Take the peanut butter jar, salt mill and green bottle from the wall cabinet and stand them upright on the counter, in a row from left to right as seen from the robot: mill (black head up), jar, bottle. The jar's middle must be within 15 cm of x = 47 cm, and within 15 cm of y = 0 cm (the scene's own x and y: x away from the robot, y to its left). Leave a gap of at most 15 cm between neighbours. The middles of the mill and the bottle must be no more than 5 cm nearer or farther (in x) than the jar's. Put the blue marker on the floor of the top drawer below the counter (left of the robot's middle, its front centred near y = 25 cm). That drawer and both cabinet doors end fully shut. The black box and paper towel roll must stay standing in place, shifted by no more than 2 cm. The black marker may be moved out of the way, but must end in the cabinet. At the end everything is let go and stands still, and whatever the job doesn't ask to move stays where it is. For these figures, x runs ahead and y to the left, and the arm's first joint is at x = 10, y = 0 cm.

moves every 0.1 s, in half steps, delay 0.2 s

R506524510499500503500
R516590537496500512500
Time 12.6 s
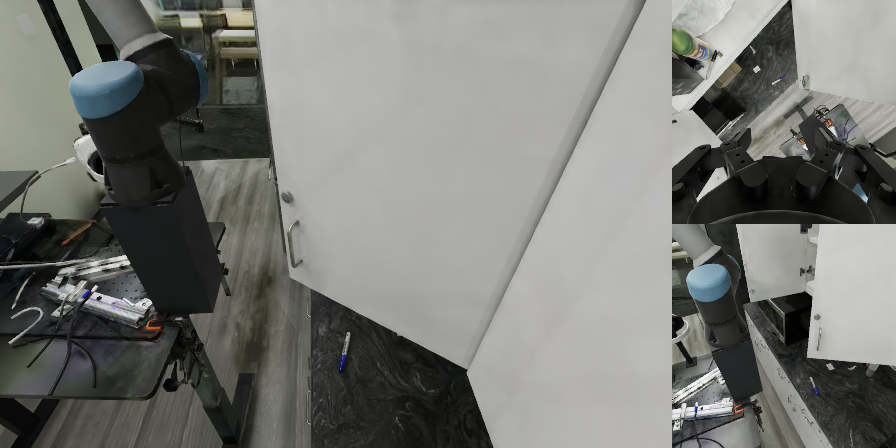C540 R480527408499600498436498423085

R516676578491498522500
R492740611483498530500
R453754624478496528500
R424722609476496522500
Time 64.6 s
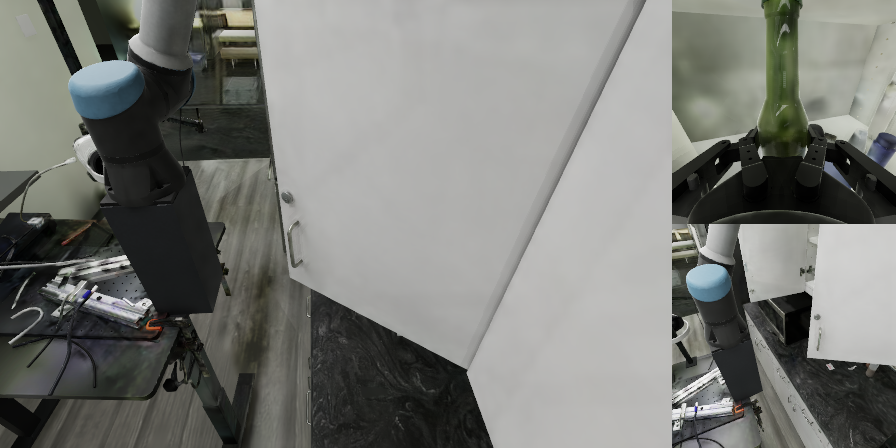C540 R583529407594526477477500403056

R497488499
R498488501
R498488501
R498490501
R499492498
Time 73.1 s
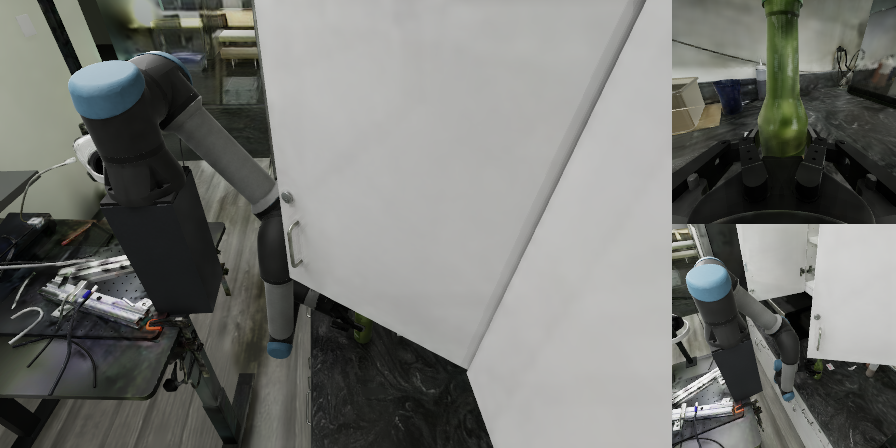C540 R523733412591524467466500406056

hold
R500500500500502500529
R498500501500502500529
R498500501500502500529
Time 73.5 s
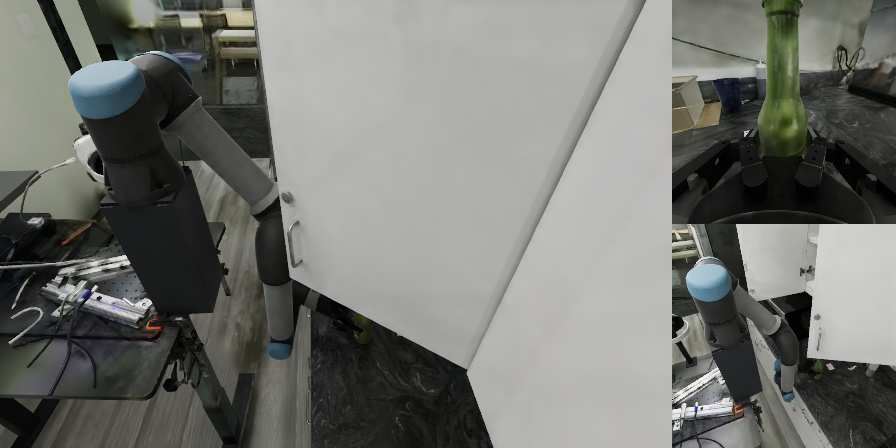C540 R523734412591524467465500406056

R502500499500500500521
R490496504500500500508
R481492507
R474490512
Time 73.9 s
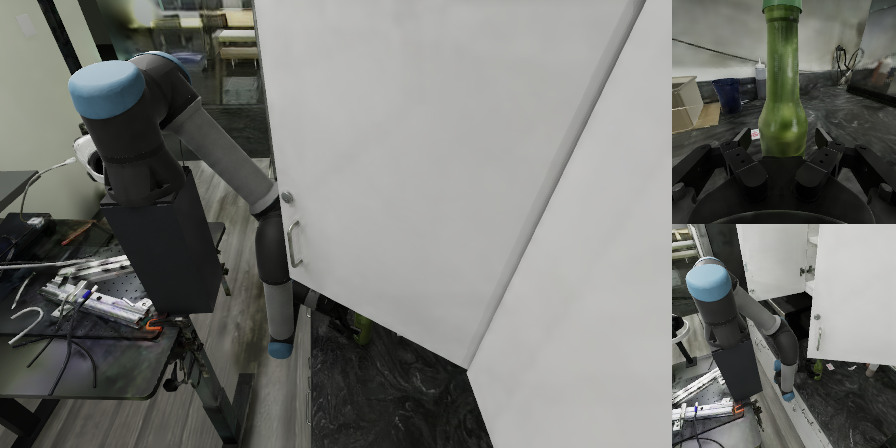C540 R523734412591524466465500406085

R484492505
R487488506
R485484507
R482476509
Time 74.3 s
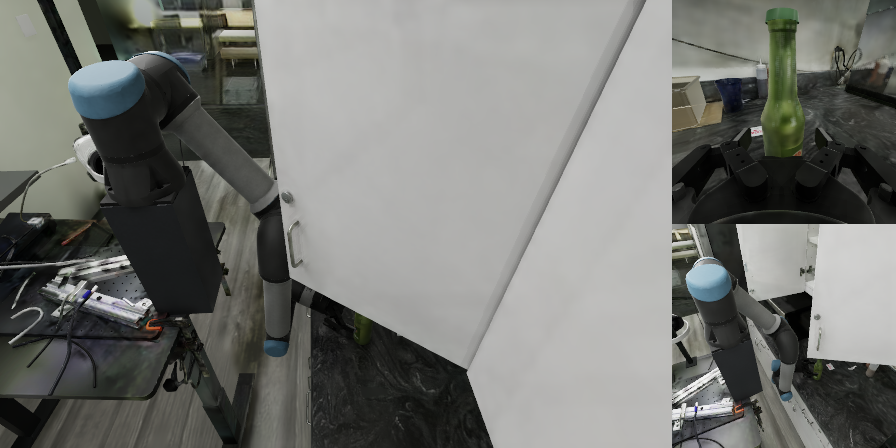C540 R519733413591524466465500406085

R485474507
R487470506
R487470506
R485468507
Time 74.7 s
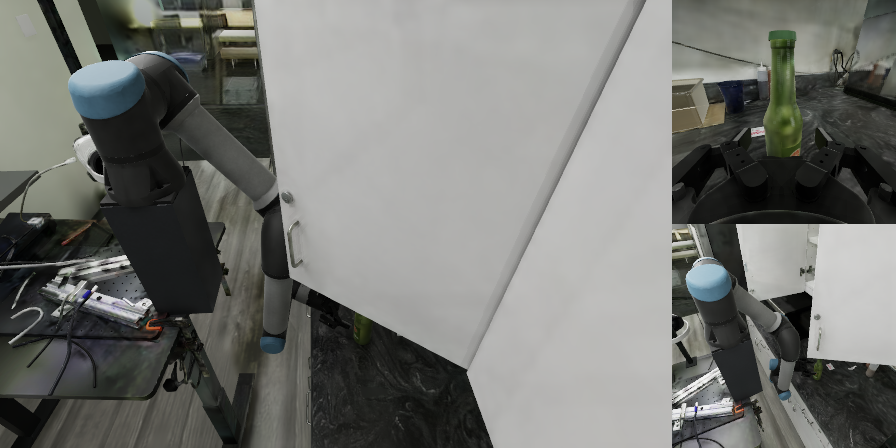C540 R516730414591524466465500406085

R489472505
R495482503
R500492500
R503496501
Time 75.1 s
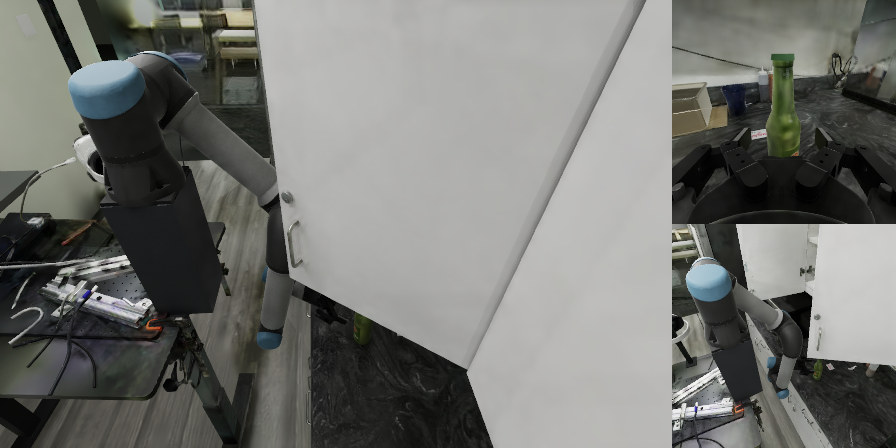C540 R513725415591524466465500406085

R503496501
R503496501
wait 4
R498496501
R497488507499498503500
R494472513499494506500
R491456520496492509500
